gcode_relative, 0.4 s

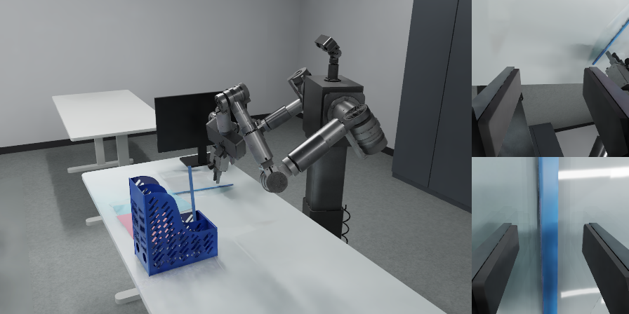R 489 -211 44, 14 4 -99, 27 -96 0, 34. L 473 284 338, -12 -53 -84, 65 -69 34, 34. Camera 615 1835 913, -10 -93 -34, -99 11 0

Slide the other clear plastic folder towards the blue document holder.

T1 G91 G1 X-0.6 Y1.9 Z-8.3 A0.0 B0.1 C-0.3 S34.0
T2 G91 G1 X0.0 Y0.0 Z0.0 A0.0 B0.0 C0.0 S34.3
